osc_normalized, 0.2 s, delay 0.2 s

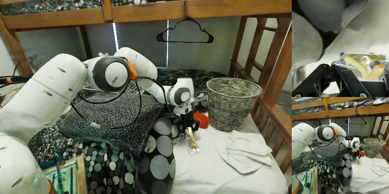R 690 124 46, -4 -26 -96, 93 -36 6, 45. Camera 241 -357 669, 33 81 -48, 91 -41 -6

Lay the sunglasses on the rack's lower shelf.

[-0.002, 0.024, 0.173, 0.007, 0.000, 0.233, 0.87]
